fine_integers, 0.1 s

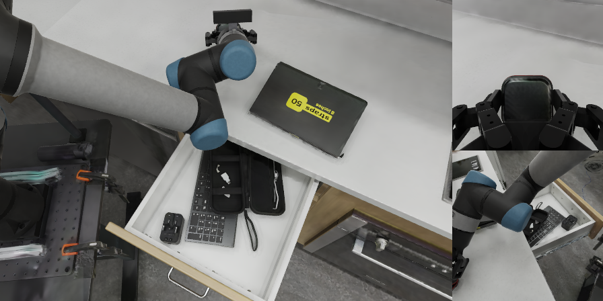R 595 436 61, 1 87 -50, 100 -1 0, 67. Camera 531 -243 653, 4 45 -89, 100 -8 0
59479,43583,6123,-15911,-15733,-9202,6734

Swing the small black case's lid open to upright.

59467,43755,6024,-16835,-16665,-8302,8500
